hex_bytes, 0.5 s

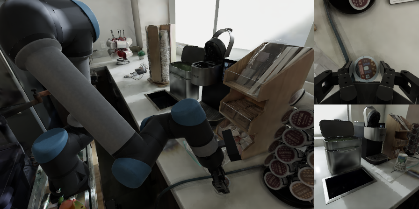R 175 469 303, 41 91 -8, -18 0 -98, 51. Camera 520, -4 50 87, 100 8 0

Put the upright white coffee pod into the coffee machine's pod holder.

8248047BC800807806FFA
